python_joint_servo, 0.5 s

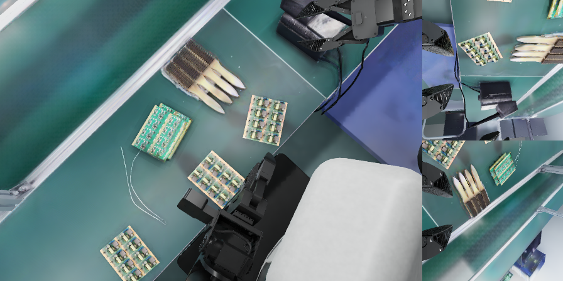R joints 51 -41 -45 -131 -17 11 50, 347 -352 237, 64 51 -58, 75 -56 35, 45. L joints 20 29 -32 -133 94 32 35, 208 -102 143, 30 -80 -52, 1 -54 84, 44. Camera 223 52 1030, 12 -12 -99, -71 -70 0
right.servo_j([0.892, -0.715, -0.789, -2.293, -0.299, 0.184, 0.875])
right.gripper.move(0.045)
left.servo_j([0.341, 0.508, -0.561, -2.326, 1.642, 0.562, 0.609])
left.gripper.move(0.044)

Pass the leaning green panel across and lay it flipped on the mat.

finish()
